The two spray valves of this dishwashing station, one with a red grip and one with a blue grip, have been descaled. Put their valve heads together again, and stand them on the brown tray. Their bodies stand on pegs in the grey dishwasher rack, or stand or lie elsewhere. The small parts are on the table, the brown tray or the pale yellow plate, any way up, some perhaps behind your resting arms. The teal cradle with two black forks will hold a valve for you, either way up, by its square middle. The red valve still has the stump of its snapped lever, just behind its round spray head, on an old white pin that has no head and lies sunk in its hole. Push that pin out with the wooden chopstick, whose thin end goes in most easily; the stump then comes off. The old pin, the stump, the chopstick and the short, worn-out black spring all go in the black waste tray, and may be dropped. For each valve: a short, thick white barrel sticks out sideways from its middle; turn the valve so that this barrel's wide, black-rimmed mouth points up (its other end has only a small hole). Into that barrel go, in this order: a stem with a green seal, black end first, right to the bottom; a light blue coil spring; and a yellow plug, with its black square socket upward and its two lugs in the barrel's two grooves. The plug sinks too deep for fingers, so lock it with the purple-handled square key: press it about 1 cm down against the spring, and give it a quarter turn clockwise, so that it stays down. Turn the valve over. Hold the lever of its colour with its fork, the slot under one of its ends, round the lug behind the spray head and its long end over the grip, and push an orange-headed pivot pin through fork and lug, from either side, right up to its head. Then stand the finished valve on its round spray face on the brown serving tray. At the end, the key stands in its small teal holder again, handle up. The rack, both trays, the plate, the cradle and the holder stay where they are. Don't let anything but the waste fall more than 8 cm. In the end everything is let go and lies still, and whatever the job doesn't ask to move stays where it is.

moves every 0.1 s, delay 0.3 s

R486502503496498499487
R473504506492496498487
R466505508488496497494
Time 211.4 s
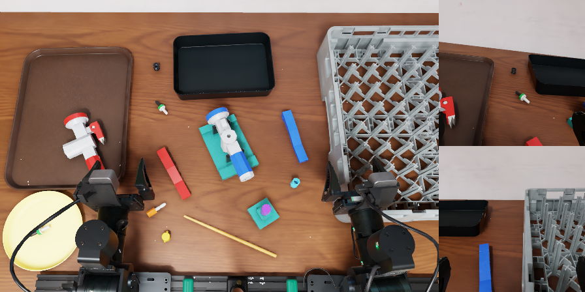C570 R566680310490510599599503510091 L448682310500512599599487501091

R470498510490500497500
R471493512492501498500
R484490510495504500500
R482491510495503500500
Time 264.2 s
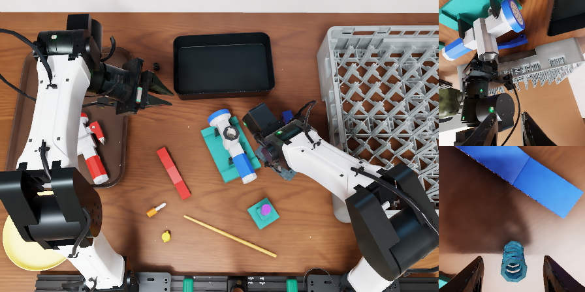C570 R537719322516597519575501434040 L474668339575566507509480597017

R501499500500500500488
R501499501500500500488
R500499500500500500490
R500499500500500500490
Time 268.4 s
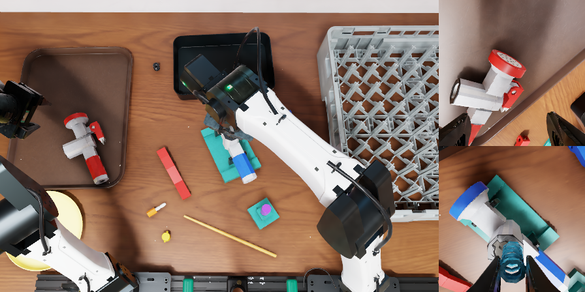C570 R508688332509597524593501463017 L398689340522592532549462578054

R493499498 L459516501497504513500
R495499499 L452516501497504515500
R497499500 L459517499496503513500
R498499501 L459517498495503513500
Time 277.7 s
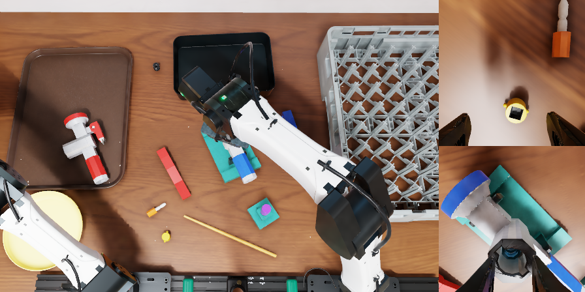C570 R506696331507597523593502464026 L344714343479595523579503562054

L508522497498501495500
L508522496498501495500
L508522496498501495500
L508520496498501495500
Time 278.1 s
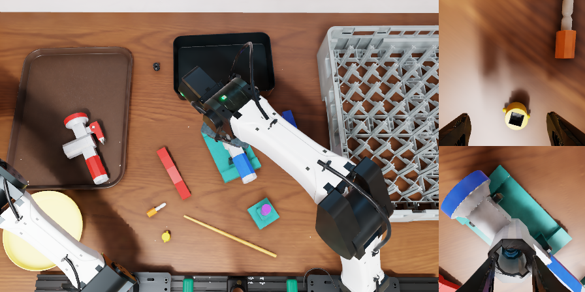C570 R506696331507597523593502464026 L345716343480595522579503561054

L506516497498500496500
L504508499
L502502499
hold
hold
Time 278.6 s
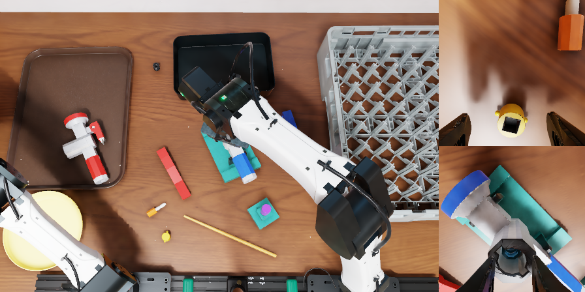C570 R506696331507597523593502464026 L346721342484597520579501561054

L499497500
L499498500
L499497501
L499497501
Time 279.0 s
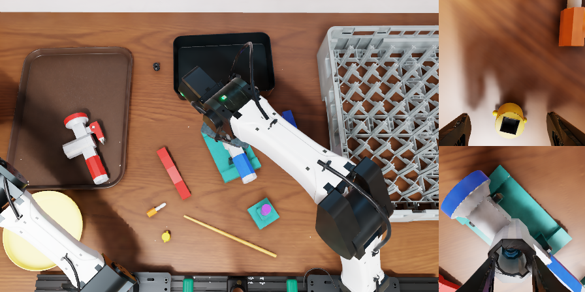C570 R506695331507597523593502464026 L347722342484597520579500561054

L499497501
L499498500
L499498501
L499498501
L499498501
L499498500
L499498500
L499498501
L499498501
L499498501
L499498500
L499498500
L499498500500500501494
L500498501500500501494
L499498500500500501488
L499498500500500501488
L499498500500500501488
L499498500500500501488
L499498500500500501488
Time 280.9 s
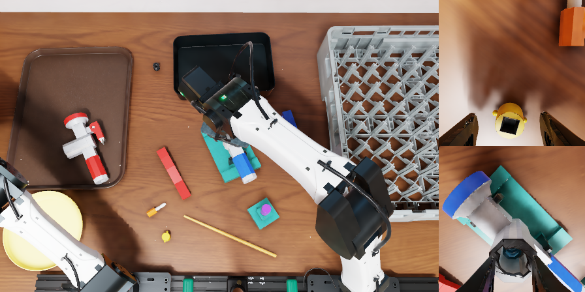C570 R506695331507597524593502464026 L347722342484597520579500561041

L499498500500500500488
L499499500500500500488
L499498500500500500489
L500498500500500500490
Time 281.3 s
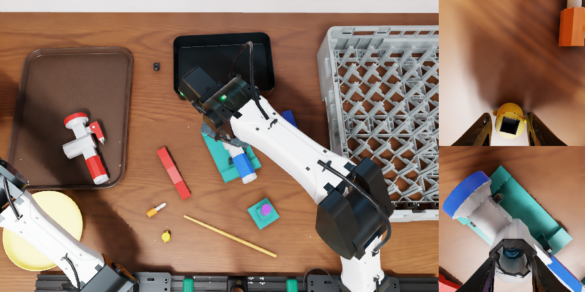C570 R506695331507597524593502464026 L347722342484597520579500561020

L499498500500500501494
L499498500500500500494
L500499500500500500494
L500498501500500500504
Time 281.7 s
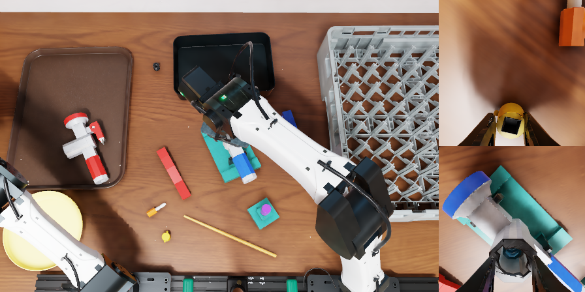C570 R506695331507597524593502464026 L347722342484597520579500561019

hold
L499498501
hold
hold
L501502499
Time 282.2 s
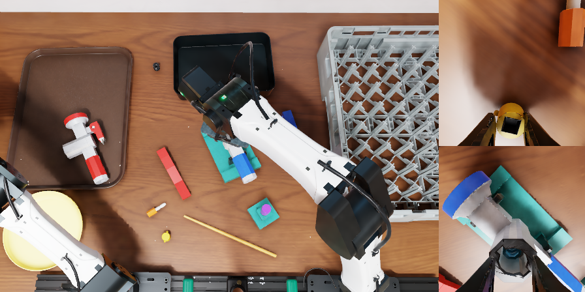C570 R506695331507597524593502464026 L347721342484597520579500561019

L501502499
L501502499
L501502499
L501502499
L501502499
L501502499
L501502499
L501502499
L501502499
L501502499
L501502499
L501502499
L501502499
L501502499
L501502499
L501502500
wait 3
R499493502501500500500 L502486500501501501500
R497487503502500501500 L504471500
R496484505503500502500 L505462500502502502500
R498479500502499501500 L514456503504506504500
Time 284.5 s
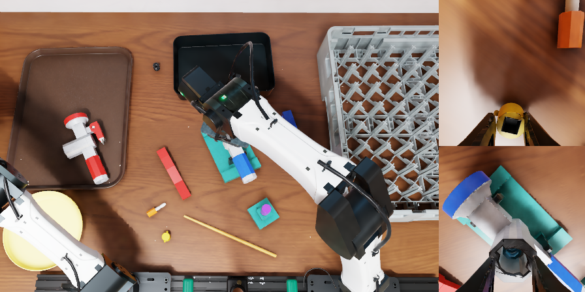C570 R506695331507597524593502464026 L347721342484597520579500561019

R499473496 L523452507506510506500
R498467495501498500500 L535457506504513505500
R497476498502498501500 L527470507503511503500
R501491494502493501500 L529478505503512502500
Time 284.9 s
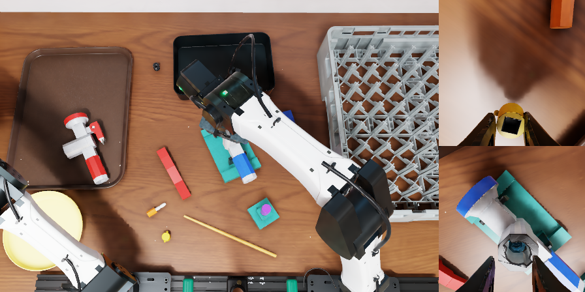C570 R505690332506597525593503465026 L350716340486597518580500560019

R507503488500488499500 L533482502502513502500
R512505481499484498500 L540479500502514501500
R509500485500486499500 L530476505504513502500
R508498486500485500530 L531475507505513502500
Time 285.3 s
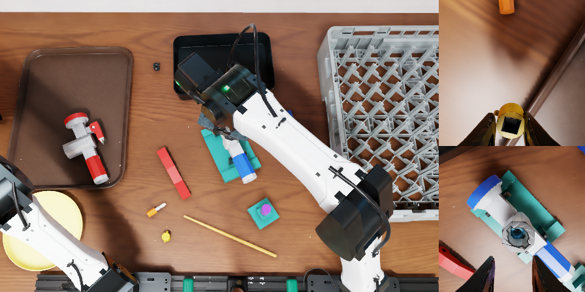C570 R505684331505597525594503467026 L360709340486597520585501552019

R508500486500484501530 L535478504504514502500
R510502483500482500514 L542480502503515501500
R508500486500485501500 L532481505504513501500
R507500486500484501500 L532481506505513501500
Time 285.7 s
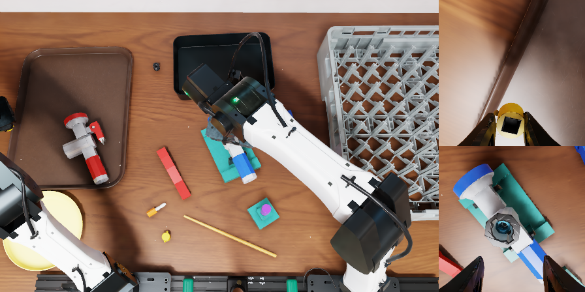C570 R508686327504596526598502481055 L372706339488597521591502542019

R507502485500483501500 L535482503504513501500
R508504482499481500500 L542482501503515501500
R506502485499485501500 L533482505504513501500
R506502486500484501500 L533483504504513501500
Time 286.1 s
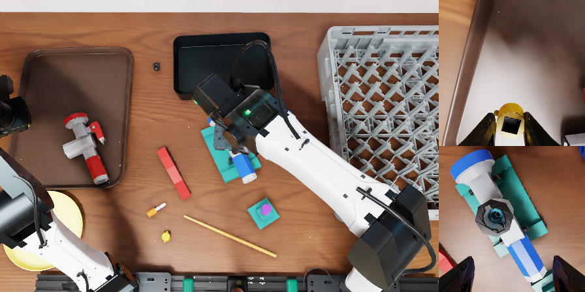C570 R510686323500596528600502495056 L384703338491597522595502532019

R506503485500483501500 L536485501503513500500
R508504482500481501500 L543484499503514500500
R506502486499485501500 L534485502503512500500
R507503486499484501500 L535485501503512500500
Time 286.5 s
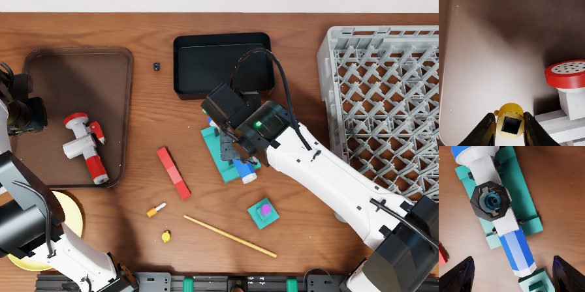C570 R512687320496596528600502507056 L393700338493597523597502522019

R508505485500483501500 L538487499502513499500
R510506483500482501500 L546487497501515499500
R507503486499486501500 L535487499502512499500
R507504487499485501500 L535487498503512499500
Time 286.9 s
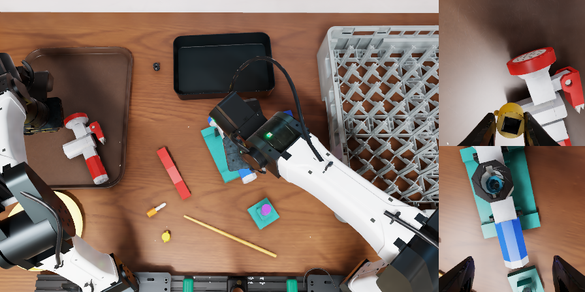C570 R514688316492596528597501524056 L406697338495597525599502510019

R508506486499483502500 L538488497502513499500
R510507483500481501500 L545488496501514499500
R507504486500485502500 L535489498502512499500
R506504486500484502500 L534489497502511499500
